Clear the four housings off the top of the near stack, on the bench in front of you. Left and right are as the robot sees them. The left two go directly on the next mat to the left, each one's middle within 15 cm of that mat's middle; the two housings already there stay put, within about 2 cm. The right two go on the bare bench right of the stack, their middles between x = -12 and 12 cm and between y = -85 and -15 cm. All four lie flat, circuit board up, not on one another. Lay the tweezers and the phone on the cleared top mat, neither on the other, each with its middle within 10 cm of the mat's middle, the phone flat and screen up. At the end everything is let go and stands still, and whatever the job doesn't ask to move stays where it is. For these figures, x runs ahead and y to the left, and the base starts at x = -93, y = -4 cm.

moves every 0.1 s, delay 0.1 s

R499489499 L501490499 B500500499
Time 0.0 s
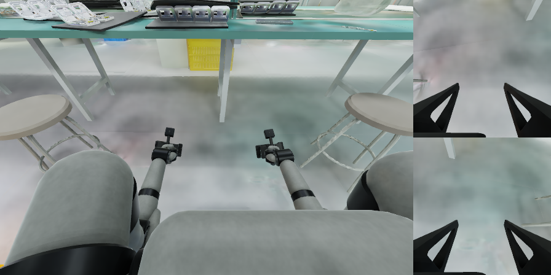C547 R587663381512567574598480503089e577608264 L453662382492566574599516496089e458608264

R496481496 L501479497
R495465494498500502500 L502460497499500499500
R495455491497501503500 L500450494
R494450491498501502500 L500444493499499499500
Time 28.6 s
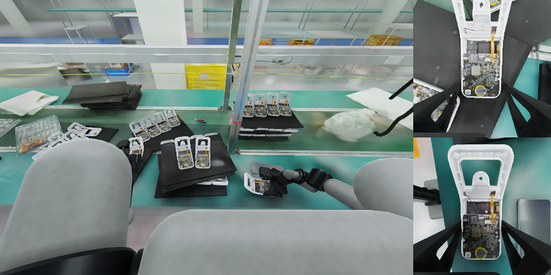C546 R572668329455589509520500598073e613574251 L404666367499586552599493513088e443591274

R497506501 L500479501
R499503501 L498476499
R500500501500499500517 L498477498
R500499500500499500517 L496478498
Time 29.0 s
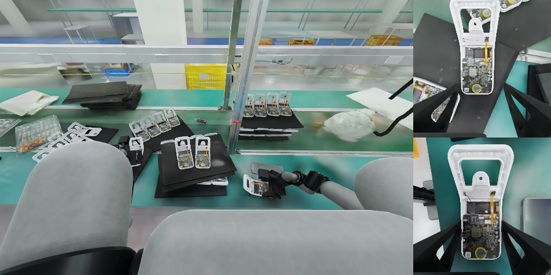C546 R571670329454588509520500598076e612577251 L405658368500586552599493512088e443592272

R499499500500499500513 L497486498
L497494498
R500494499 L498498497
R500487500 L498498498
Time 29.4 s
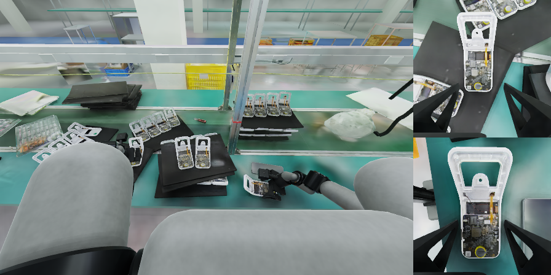C546 R570670329454588509519500598088e612576251 L405656368500586552599493512088e442592271

R501481499 L498497499
R506481497 L498497499
R507479499 L498497499
R506480499
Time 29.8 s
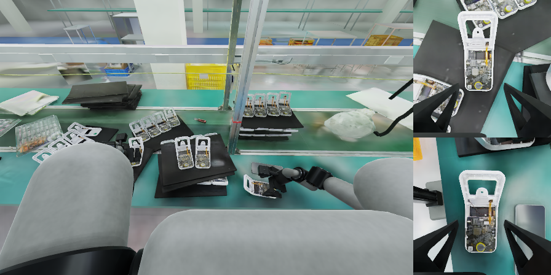C546 R569662329453588509518499598088e614572251 L405655368500586552599493512088e442592271

R505482499
R506486500
R505489500
R505494500
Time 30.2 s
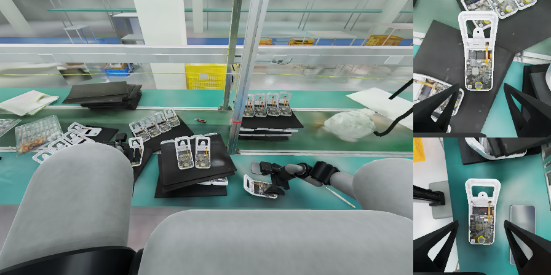C546 R569656329453588508517500599088e617567251 L404655367500586552599493512088e441592270

R505494501
R504493501
R504491501
R504491501
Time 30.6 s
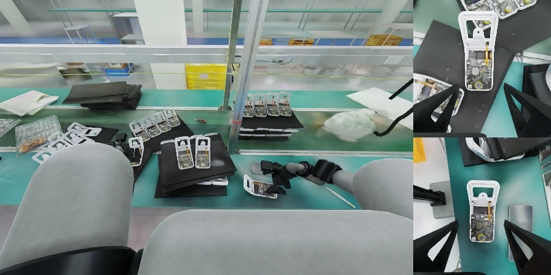C546 R569653329453588508517500599088e618564251 L404655367500586552599493512088e441592270

R505491501
R505495501
R505498501
R504499501
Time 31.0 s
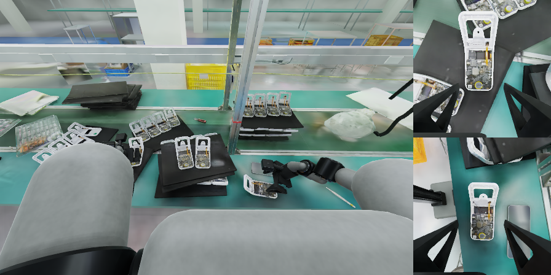C546 R569651329453588508517500599088e619563251 L404655367500586552599493512088e441592270

R504499501
R504499501
R504499501
R503499501
R502499500
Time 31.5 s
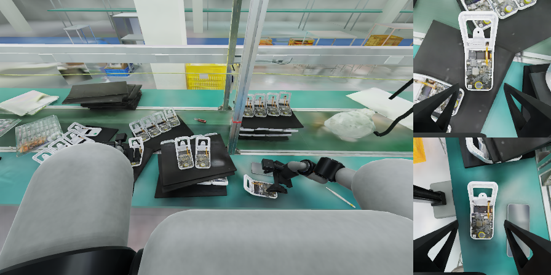C546 R570651329454588508518500598088e619562251 L404655367500586552599493512088e441592270

hold
hold
hold
hold
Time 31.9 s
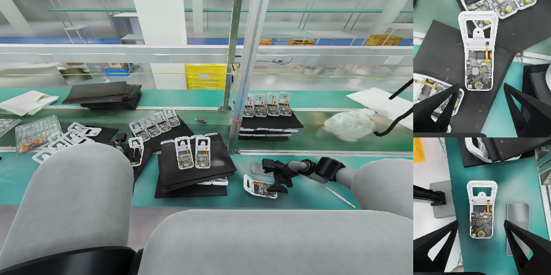C546 R570651329454588509518500598088e619562251 L404655367500586552599493512088e441592270

B496501500
B491502500
B487502500
B484502500
B483502500
B482503500
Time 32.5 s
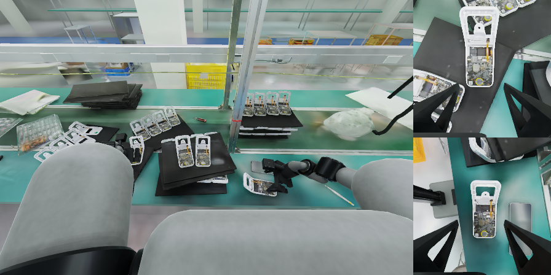C546 R569654327454588508517500599088e619565249 L403658363499586552599493513088e441595267

B482503500
B482503500
B482502500
B487502500
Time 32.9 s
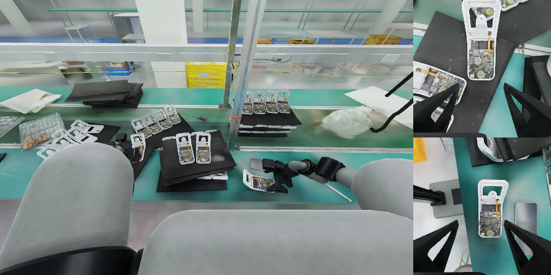C546 R569654331454588508516500599088e619565255 L402658366499586552599493514088e441595270

B491502500
hold
hold
hold
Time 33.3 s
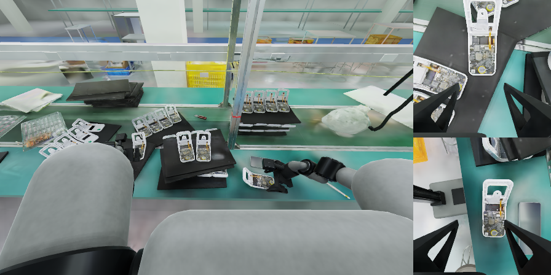C546 R569651329454588508517500599088e619562252 L403655365499586552599493514088e441592268

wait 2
R493497504500504500500
R486496508499508500500
R474492515500512502500
R465489520501515503500
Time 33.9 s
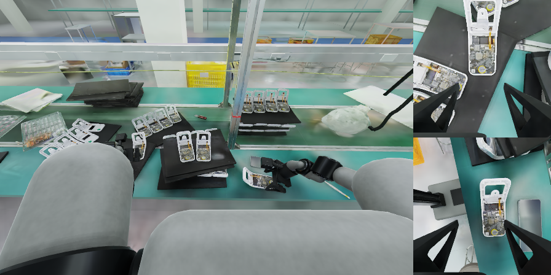C546 R567651331456589511525501597088e618564252 L403655365499586552599493514088e441592268

R471490516501511503500
R472490516501511503500
R471490519500515501500
R470490516501511503500
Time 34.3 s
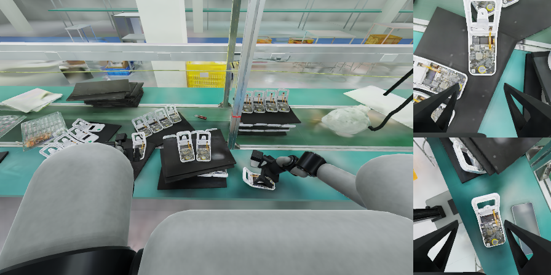C546 R556649337459589520547502588088e612574255 L403655365499586552599493514088e441592268

R469488518502511503500
R471490519500515501500
R470490516501511503500
R470489517501511503500
